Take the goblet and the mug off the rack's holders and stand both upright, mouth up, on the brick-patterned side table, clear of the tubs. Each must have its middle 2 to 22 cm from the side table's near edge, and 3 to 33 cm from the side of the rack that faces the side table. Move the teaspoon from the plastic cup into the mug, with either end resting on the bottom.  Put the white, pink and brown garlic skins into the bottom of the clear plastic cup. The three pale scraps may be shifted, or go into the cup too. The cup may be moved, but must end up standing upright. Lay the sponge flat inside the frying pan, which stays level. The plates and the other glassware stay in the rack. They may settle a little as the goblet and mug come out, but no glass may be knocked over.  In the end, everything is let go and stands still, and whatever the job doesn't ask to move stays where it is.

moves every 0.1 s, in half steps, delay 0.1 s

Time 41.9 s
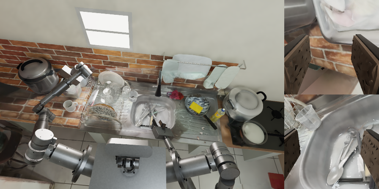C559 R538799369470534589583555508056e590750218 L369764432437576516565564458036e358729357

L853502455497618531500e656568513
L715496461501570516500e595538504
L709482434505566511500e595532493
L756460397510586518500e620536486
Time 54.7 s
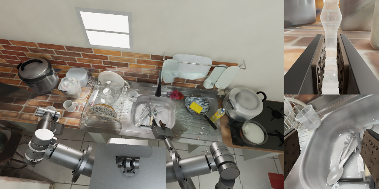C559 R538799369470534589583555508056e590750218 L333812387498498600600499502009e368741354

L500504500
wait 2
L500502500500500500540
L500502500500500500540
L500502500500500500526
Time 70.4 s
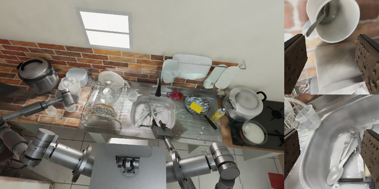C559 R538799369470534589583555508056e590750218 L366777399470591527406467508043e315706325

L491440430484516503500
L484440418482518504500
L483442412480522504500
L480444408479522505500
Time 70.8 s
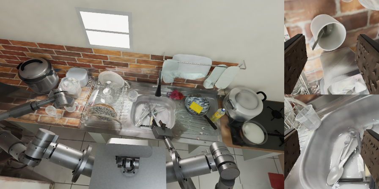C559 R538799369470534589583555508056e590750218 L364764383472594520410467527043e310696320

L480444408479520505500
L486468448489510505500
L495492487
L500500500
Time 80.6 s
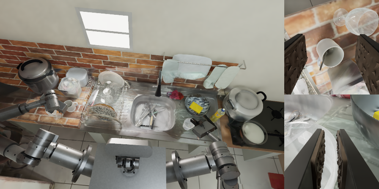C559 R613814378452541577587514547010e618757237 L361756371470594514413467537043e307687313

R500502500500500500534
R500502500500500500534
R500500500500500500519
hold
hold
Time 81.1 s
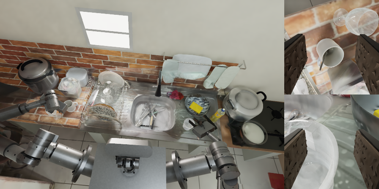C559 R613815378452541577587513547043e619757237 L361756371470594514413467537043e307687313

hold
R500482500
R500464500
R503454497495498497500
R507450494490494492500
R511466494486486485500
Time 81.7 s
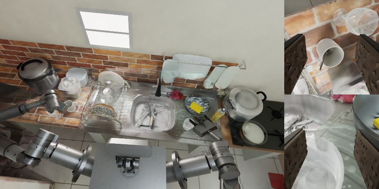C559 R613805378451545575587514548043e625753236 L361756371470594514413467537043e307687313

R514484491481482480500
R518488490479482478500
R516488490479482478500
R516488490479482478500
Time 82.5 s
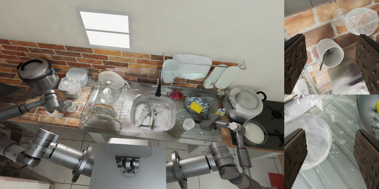C559 R620800373455579542575508566043e656739250 L361756371470594514413467537043e307687313

R515486493479482478500
R510490498489490488500
R502496502
hold
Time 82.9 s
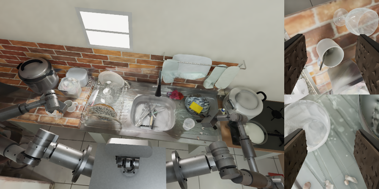C559 R622797373460586531570507571043e663735259 L361756371470594514413467537043e307687313

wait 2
R500516490498488490500e506496511
R506556462493458469500e519488533
R527590435486426448500e530476553
R557592426480414437500e537468564
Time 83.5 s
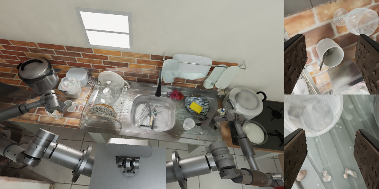C559 R623806366469593519552501585043e666733263 L361756371470594514413467537043e307687313

R580568437481424443500e533466556
R566536463488450462500e522474534
R530510489495482485500e509490514
R506502499
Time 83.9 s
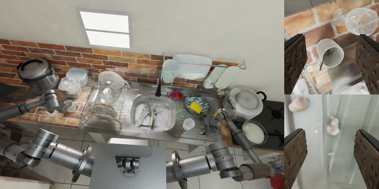C559 R636819355500600499508501600043e671728273 L361756371470594514413467537043e307687313

R500500500
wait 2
R498520502e494510501
R495560505e482530504
R491568504e480534504
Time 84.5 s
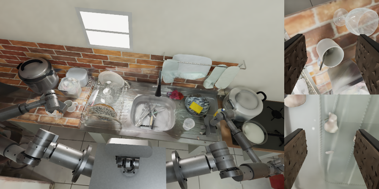C559 R636825355500600499508501600043e670729273 L361756371470594514413467537043e307687313

R494534499e490516500
R498506500
hold
hold
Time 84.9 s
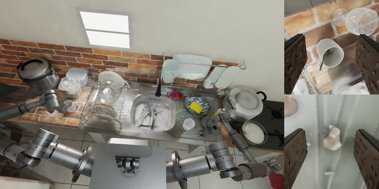C559 R635829355500600498508502600043e668732274 L361756371470594514413467537043e307687313

hold
R500504500
R500506500
R500506500
R500508500
R500506500
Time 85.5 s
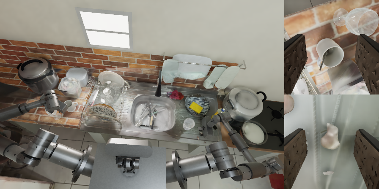C559 R635830355500600499508501600043e668733274 L361756371470594514413467537043e307687313

R498504500
R500506500
R500508500
R500508500
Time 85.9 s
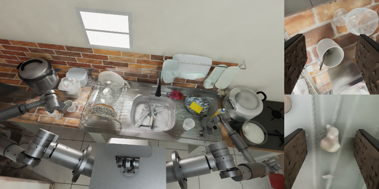C559 R635831355500600499508501600043e668733274 L361756371470594514413467537043e307687313

R500506500
R500500500
R500500500
R500500500
R500496500
R500496498
hold
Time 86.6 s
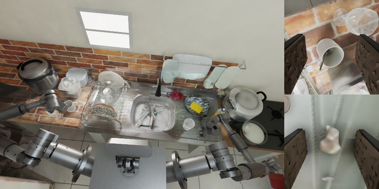C559 R635832355500600499508501600043e668733274 L361756371470594514413467537043e307687313

hold
R500500500500500500495
R500500500500500500495
R500500500500500500491
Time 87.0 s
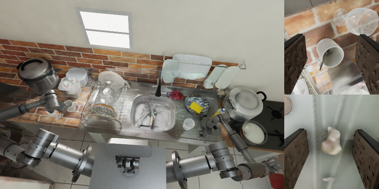C559 R635832355500600499508501600039e668733274 L361756371470594514413467537043e307687313

R500500500500500500491
R500500500500500500491
R500500500500500500491
R500500500500500500491
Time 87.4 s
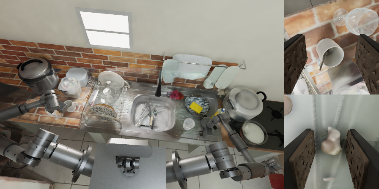C559 R635832355500600499508501600026e668733274 L361756371470594514413467537043e307687313

R500500500500500500491
R500500500500500500491
R502500500500500500492
R500500500500500500493
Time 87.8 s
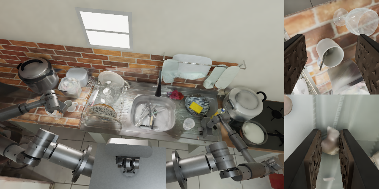C559 R635832355500600499508501600015e668733274 L361756371470594514413467537043e307687313

R500500500500500500495
R500500500500500500495
R500500500500500500506
hold
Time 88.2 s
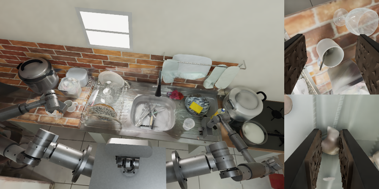C559 R635832355500600499508501600015e668733274 L361756371470594514413467537043e307687313

hold
hold
R500482500
R500466500
R500442500
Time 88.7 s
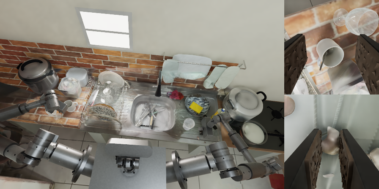C559 R635828355500600499507501600015e669731274 L361756371470594514413467537043e307687313

R502424500
R488426509
R473432516
R449440530
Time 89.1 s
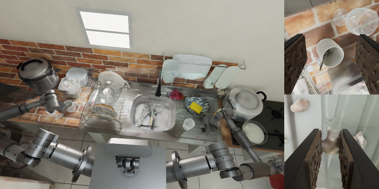C559 R633815356500600498508502600015e671728276 L361756371470594514413467537043e307687313

R433446539
R425448543
R425448543
R425448543
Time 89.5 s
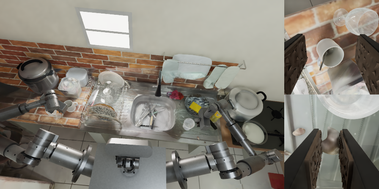C559 R619803364500600499508501600015e668731288 L361756371470594514413467537043e307687313

R425448543
R457470526
R488492509
hold
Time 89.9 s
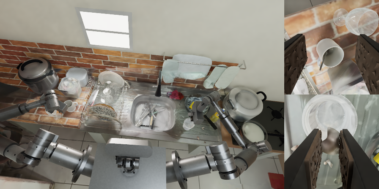C559 R607795370499600499508501600015e662736300 L361756371470594514413467537043e307687313

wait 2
R499538504e494512493
R495624507500502502500e478536476
R495686495e467552462
R497654484498498498500e471542470
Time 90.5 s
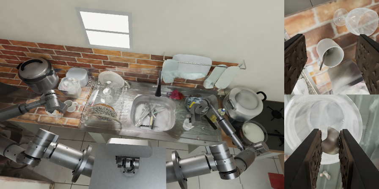C559 R608818372499600500509500600015e660740297 L361756371470594514413467537043e307687313

R497566488e485518489
R498510498
hold
hold
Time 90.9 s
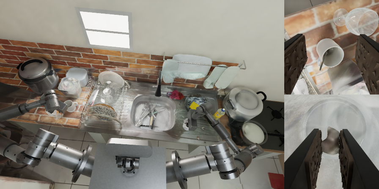C559 R607827369500600498508502600015e657744294 L361756371470594514413467537043e307687313

hold
R498500500500500500520
R500500500500500500520
R500500500500500500506
hold
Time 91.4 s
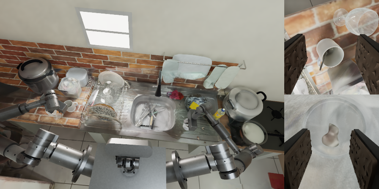C559 R607827369500600498508502600035e657744295 L361756371470594514413467537043e307687313

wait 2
R500482500
R500466500
R500444500
R500426500
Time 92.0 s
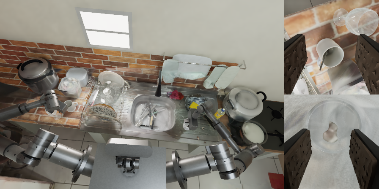C559 R607820369500600498507502600035e659742295 L361756371470594514413467537043e307687313

R504426501502502500500
R504432499504506499500
R506454490507516496500
R513474483511524494500
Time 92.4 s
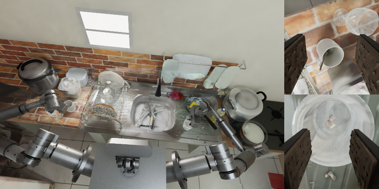C559 R607805369501600502514498599035e662739295 L361756371470594514413467537043e307687313

R514482479511528494500
R514482481511530494500
R514482481512528491500
R514482481512528491500
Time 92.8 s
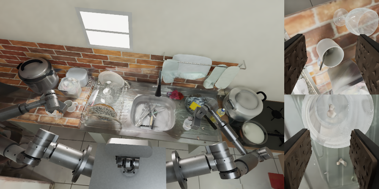C559 R610801365508599510535488593035e663738289 L361756371470594514413467537043e307687313

R514482479513528493500
R514482479513528493500
R508492488505516497500
hold
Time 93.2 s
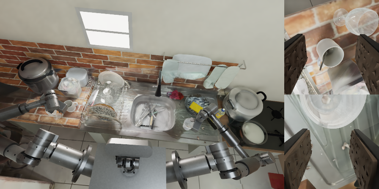C559 R613798361515598516551479584035e664738284 L361756371470594514413467537043e307687313

hold
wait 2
R502504498500504502500e499500496
R507512494499516506500e499502486
R513524487498534511500e494506475
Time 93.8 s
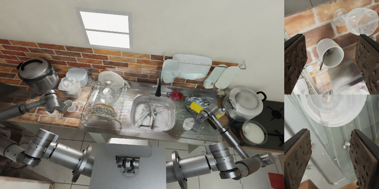C559 R614799360513598515556480581035e663739282 L361756371470594514413467537043e307687313

R518534480497548513500e492510463
R523542474495558515500e490510455
R530548469495566515500e489508449
R533550464495570513500e488506443
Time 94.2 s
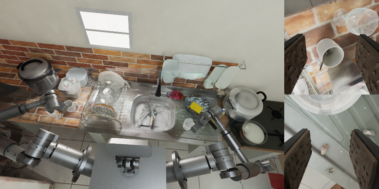C559 R619808355507599508587490549035e662740274 L361756371470594514413467537043e307687313

R535548462493568514500e488506445
R535544462492562512500e489502449
R531536464493554508500e488500456
R523528473497542505500e490500465
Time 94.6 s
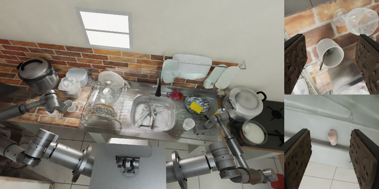C559 R626816348502600502600498508035e660741264 L361756371470594514413467537043e307687313

R513518483499524504500e495500477
R505506493498508502500e498500492
hold
hold
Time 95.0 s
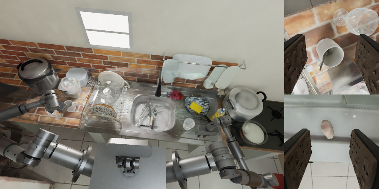C559 R628819345500600501600500493035e658742260 L361756371470594514413467537043e307687313

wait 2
R498522502e494508501
R493564504e482520502
R490570502e480522500
R494534499e490512500
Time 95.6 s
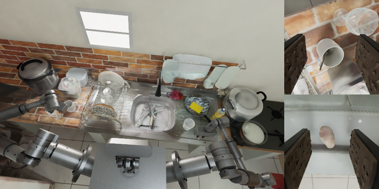C559 R627829345500600500600500492035e656744260 L361756371470594514413467537043e307687313

R498506500
hold
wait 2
R500504500
R500506500
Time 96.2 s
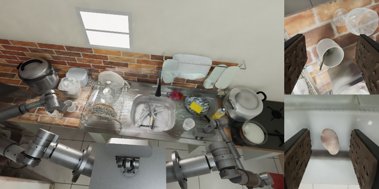C559 R627830346500600501600500492035e655745260 L361756371470594514413467537043e307687313

R500508500
R500508500
R500504500
R500506500
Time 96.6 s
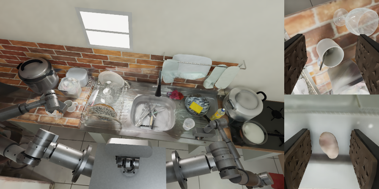C559 R627831346500600501600500492035e655745260 L361756371470594514413467537043e307687313

R500508500
R498508500
R500500500
R500500500
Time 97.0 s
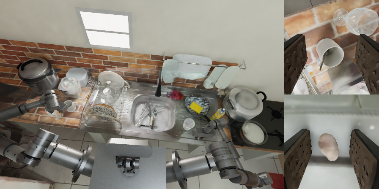C559 R627832346500600500600500493035e655745260 L361756371470594514413467537043e307687313

R500502498
R500498500
R500496500
R502496498
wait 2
R500500500500500500495
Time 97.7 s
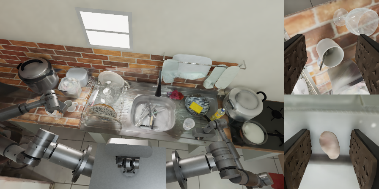C559 R627832345499600500600501493035e655745260 L361756371470594514413467537043e307687313

R500500500500500500495
R500500500500500500491
R498500500500500500491
R500500500500500500491
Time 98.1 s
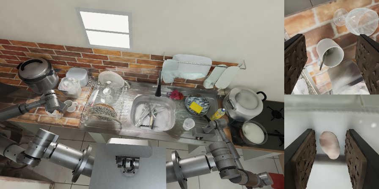C559 R627832345499600501600501493024e655745260 L361756371470594514413467537043e307687313

R500500500500500500491
R500500500500500500491
R500500500500500500492
R500500500500500500494
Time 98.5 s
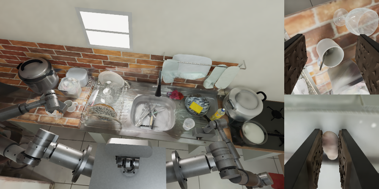C559 R627832345499600501600501493012e655745260 L361756371470594514413467537043e307687313

R500500500500500500495
R500500500500500500495
R500500500500500500495
R500500500500500500506
hold
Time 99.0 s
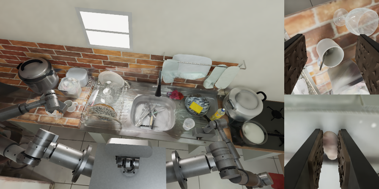C559 R627832345499600501600501493012e655745260 L361756371470594514413467537043e307687313

hold
hold
R500482500
R500464500
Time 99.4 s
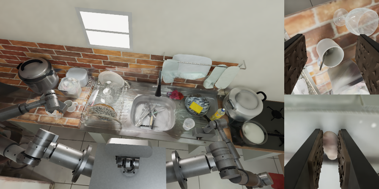C559 R627830346499600501600501493012e655744260 L361756371470594514413467537044e307687313

R500442500
R500424500
R489426517
R478434529
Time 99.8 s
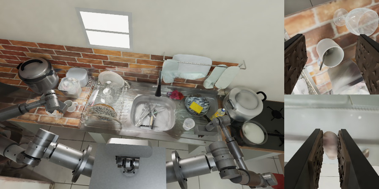C559 R626818346499600500600501492012e658743262 L361756371470594514413467537044e307687313

R462440551
R453446564
R448448569
R448448569
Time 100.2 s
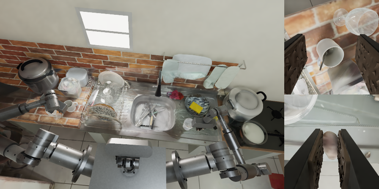C559 R617804359500600501600500492012e656746280 L361756371470594514413467537044e307687313

R446446569
R446446569
R470468541
R490490512
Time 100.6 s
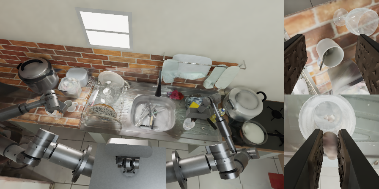C559 R608795370499600501600501492012e651748296 L361756371470594514413467537044e307687313

hold
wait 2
R499538504e494508489
R496624509500502502500e482524465
R498686498e472534449
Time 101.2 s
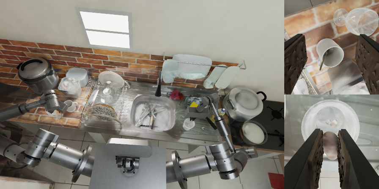C559 R607806373499600502600501492012e649750295 L361756371470594514413467537044e307687313

R503656485498498498500e474528457
R499568488e488512482
R498512498
hold
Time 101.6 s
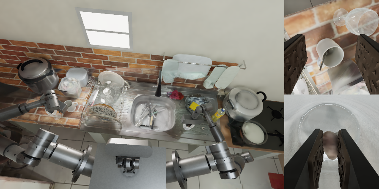C559 R607827370499600500600501493012e646755289 L361756371470594514413467537044e307687313

hold
hold
R500500500500500500523
R500500500500500500523
R498500500500500500508
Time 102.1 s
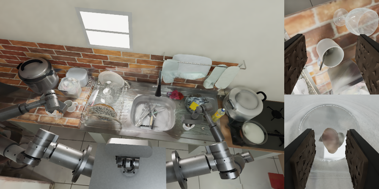C559 R607827370499600500600501493035e646754289 L361756371470594514413467537044e307687313

hold
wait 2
R500482500
R500466500
R500444500
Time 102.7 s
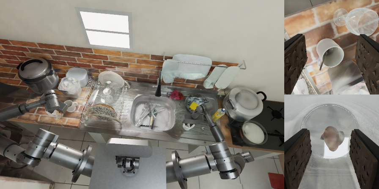C559 R607824370499600500600501493035e646754289 L361756371470594514413467537044e307687313

R500428500
R502426500502500500500
R503428497504502501500
R515444482515504505500
